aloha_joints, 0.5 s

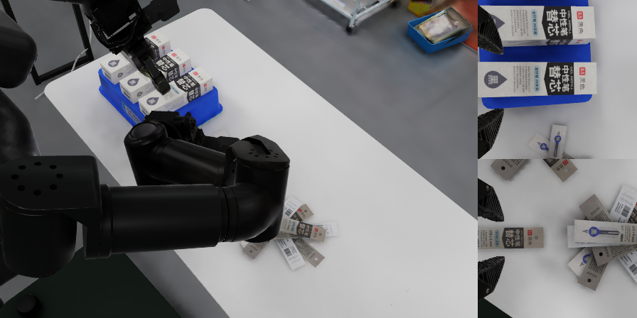R joints -78 -30 113 -127 -158 -72 -76, 333 -101 64, 10 -17 -98, -84 -54 1, 45. L joints -73 54 -77 -108 145 41 76, 439 170 159, 25 -3 -97, -10 -100 0, 70. Camera -43 -610 1064, 42 43 -80, 72 -69 1
[-1.271, 0.945, -1.350, -1.889, 2.530, 0.707, 1.326, 0.74, -1.360, -0.516, 1.970, -2.211, -2.751, -1.248, -1.328, 0.48]

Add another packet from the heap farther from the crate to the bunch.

[-1.271, 0.945, -1.350, -1.889, 2.530, 0.707, 1.326, 0.74, -1.476, -0.822, 1.897, -2.114, -2.835, -0.856, -1.304, 0.49]
